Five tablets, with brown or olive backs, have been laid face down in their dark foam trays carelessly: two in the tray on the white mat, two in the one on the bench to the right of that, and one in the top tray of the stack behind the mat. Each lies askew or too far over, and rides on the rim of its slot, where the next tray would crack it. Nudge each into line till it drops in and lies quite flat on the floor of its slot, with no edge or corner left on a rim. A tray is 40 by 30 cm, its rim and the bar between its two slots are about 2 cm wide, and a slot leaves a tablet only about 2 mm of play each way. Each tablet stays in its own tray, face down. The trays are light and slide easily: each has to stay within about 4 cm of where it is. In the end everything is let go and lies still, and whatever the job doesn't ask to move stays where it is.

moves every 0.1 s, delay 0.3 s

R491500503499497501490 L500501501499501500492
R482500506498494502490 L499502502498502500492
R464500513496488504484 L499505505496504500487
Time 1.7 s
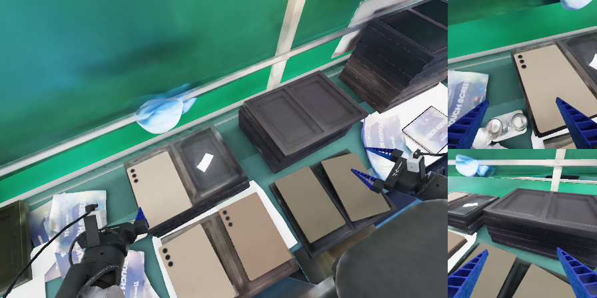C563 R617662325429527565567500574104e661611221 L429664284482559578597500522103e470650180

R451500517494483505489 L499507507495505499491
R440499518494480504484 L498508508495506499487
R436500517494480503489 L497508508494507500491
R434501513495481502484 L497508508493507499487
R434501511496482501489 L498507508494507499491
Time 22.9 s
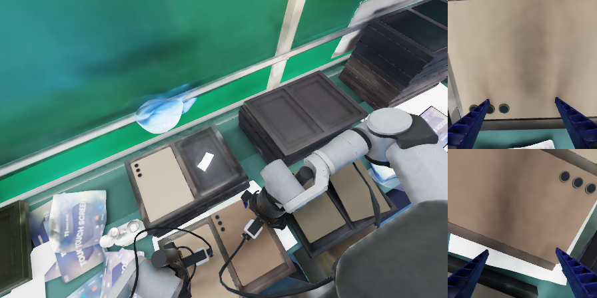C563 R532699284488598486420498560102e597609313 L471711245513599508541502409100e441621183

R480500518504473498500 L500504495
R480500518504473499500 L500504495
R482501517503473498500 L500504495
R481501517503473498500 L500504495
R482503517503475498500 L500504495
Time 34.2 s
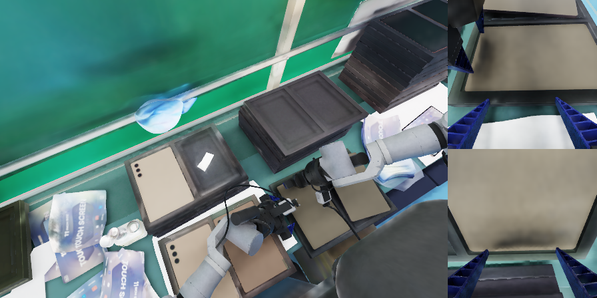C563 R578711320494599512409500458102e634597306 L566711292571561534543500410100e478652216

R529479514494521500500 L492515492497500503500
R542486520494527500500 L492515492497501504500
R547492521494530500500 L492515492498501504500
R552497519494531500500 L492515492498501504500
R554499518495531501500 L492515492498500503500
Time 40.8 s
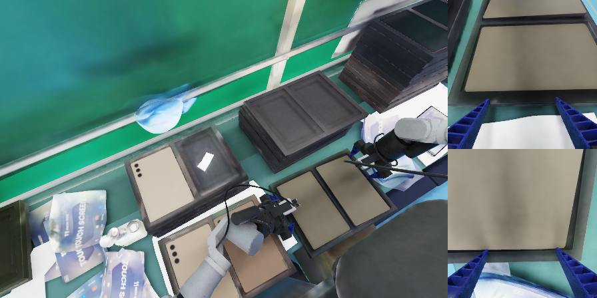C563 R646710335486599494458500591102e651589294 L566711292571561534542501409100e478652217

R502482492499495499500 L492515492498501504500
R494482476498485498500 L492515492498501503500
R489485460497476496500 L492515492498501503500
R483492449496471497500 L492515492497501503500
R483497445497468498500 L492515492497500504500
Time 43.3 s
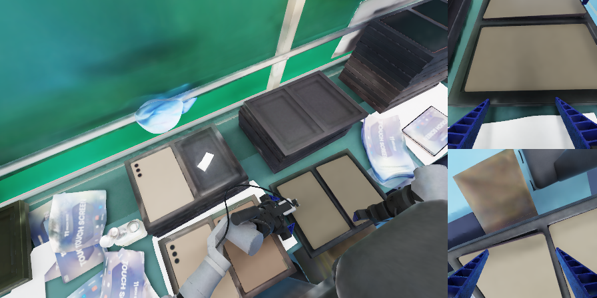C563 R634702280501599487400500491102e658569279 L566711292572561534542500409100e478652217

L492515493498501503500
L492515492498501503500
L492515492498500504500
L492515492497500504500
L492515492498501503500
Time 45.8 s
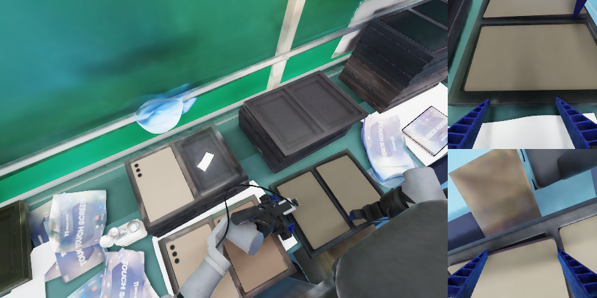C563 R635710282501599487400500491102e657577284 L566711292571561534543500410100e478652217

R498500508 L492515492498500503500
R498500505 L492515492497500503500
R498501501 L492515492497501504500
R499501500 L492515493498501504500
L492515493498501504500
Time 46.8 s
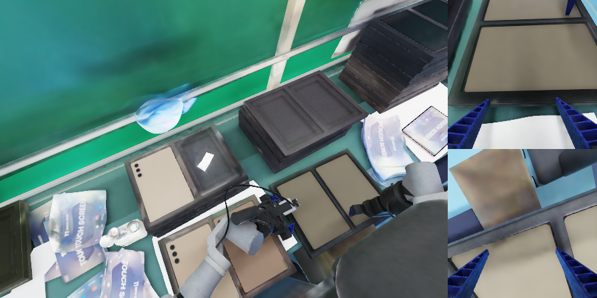C563 R636710286501599487400500491102e657576284 L566711292572561534542500409100e478652217

L492515493498501503500
L492515492498501503500
L492515492497500504500
L492515492497500504500
L492515493498501504500
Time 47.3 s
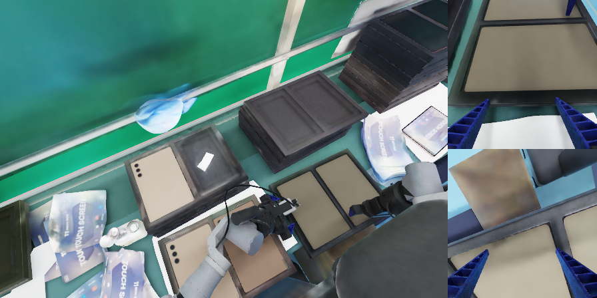C563 R636710286501599487400500491102e657576284 L566711292572561534542500409100e478652217

L492515493498501503500
L492515492498501503500
L492515492498500503500
L492515492498500504500
R501493502 L494499495498501504500
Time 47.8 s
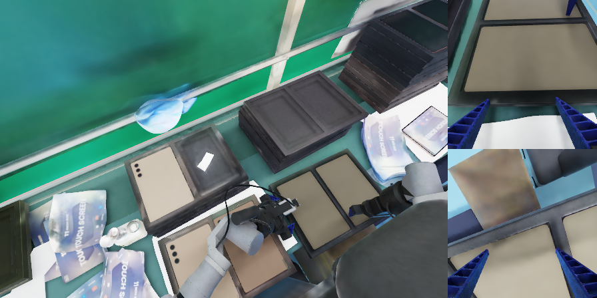C563 R636710286501599487400500491102e657576284 L566711292571561534542500409100e478652217

R502486503 L496484498498501503500
R503474511 L484470493
R503466516 L475459490
R503462525 L462463481
R503462529 L458465476
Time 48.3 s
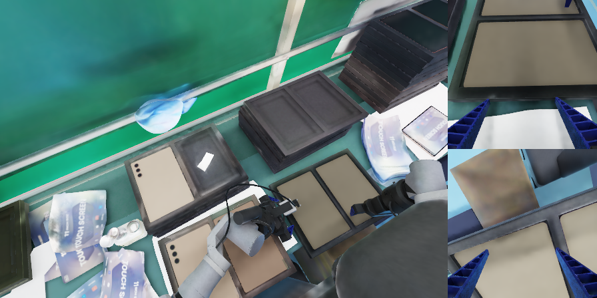C563 R636706286501599486400499491102e657573282 L564708290570565531542499409100e475651216

R503462533 L456470476
R505462533 L459471478
R505470526e495485493 L470478484
R504478518e495489497 L480484490
R504490507 L492491495e497497492
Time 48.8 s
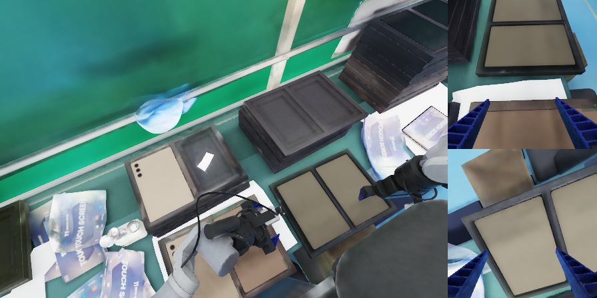C563 R637688297500599486400499491102e657562274 L544691280570564532542499409100e458643206

R504496504 L497497498e502502496
R503499502
R502499501
R502499501
R502499501
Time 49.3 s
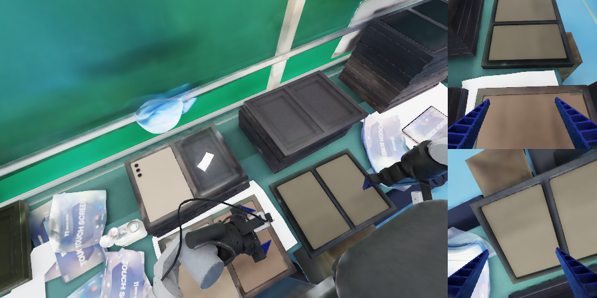C563 R637680303501599487400499491102e656558272 L537685276570564532542500409100e452638200

R502499501
hold
hold
hold
hold
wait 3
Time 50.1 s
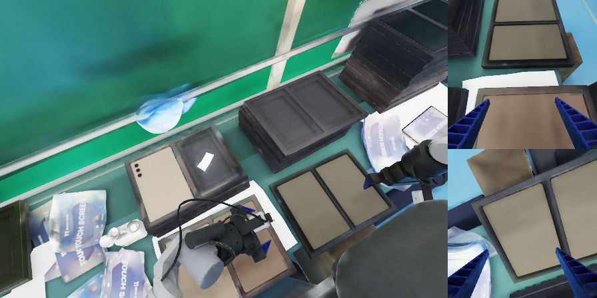C563 R638680304501599487400500491102e656557272 L537685276570564532542500409100e452638199

hold
hold
hold
hold
hold
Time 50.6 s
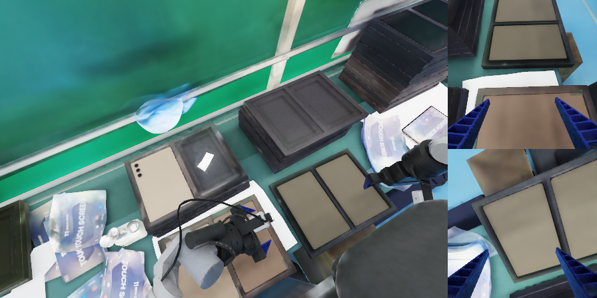C563 R638680304501599487400500491102e656557272 L537685276570564532542500409100e452638199

hold
hold
hold
hold
hold
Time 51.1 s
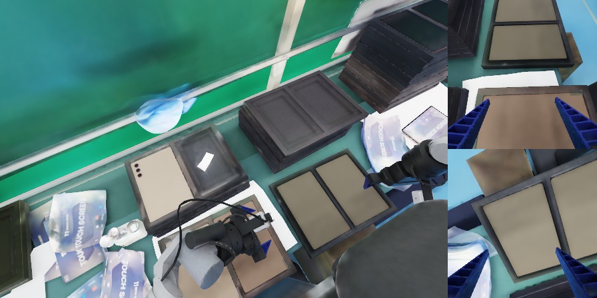C563 R638680304501599487400500491102e656557272 L537685276570564532542500409100e452638199

done
